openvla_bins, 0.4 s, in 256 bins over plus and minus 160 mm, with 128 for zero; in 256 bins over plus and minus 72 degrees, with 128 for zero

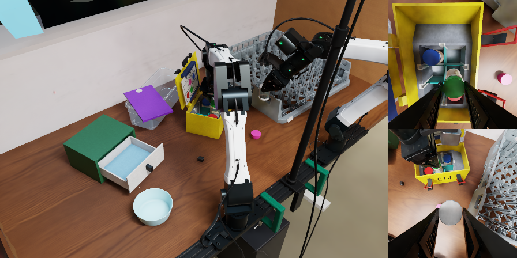R 263 -155 1207, -51 42 75, 48 -58 65, 39. L 85 -110 1290, 9 56 83, 94 22 -25, 36. Camera 881, 0 -75 -66

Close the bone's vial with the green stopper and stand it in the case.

128 128 128 128 128 128 0 128 134 134 128 128 128 0
